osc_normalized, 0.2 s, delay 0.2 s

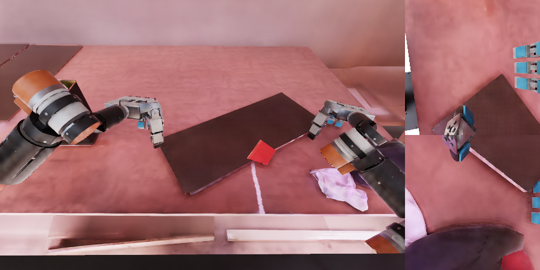R 661 -483 41, -24 19 -95, -47 83 28, 142, tips -102 -34 150, -165 -202 125, -135 -219 124, -105 -236 123. L 570 165 116, -35 2 -94, 86 39 -32, 105, tips -103 46 145, -134 170 142, -105 186 141, -75 199 139. Base. Head 0 47. Camera 128 1 603, 68 -1 -73, -1 -100 1

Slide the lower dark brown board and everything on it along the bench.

[-0.032, 0.042, -0.003, 0.000, 0.000, 0.000, -0.99, 0.000, 0.000, 0.000, -0.006, -0.008, -0.006, 0.000, 0.000, 0.000, 0.000, 0.000, 0.000, 0.016, 0.009, -0.010, 0.000, 0.000, 0.000, -0.47, 0.000, 0.000, 0.000, 0.000, 0.000, 0.000, 0.000, 0.000, 0.000, 0.000, 0.000, 0.000, 0.000, 0.000, -0.001, 0.000, 0.000]
